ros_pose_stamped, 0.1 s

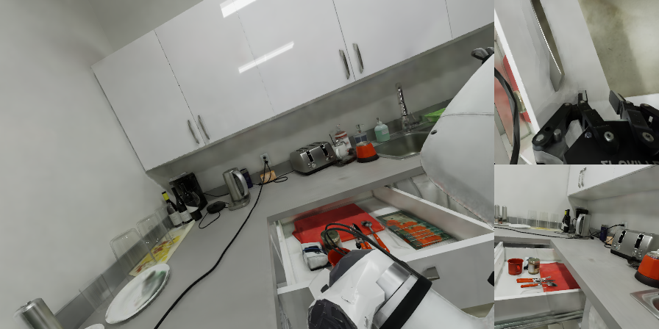R 566 315 -131, 17 -60 -78, -22 75 -63, 39. Camera 390 633 413, 77 -62 -14, -62 -68 -38
pose: {position: {x: 0.5655, y: 0.3148, z: -0.1310}, orientation: {x: -0.133, y: 0.934, z: -0.329, w: 0.044}}
gripper: {position: 0.0391}

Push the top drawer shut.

pose: {position: {x: 0.5865, y: 0.3014, z: -0.1239}, orientation: {x: -0.158, y: 0.929, z: -0.329, w: 0.054}}
gripper: {position: 0.0400}
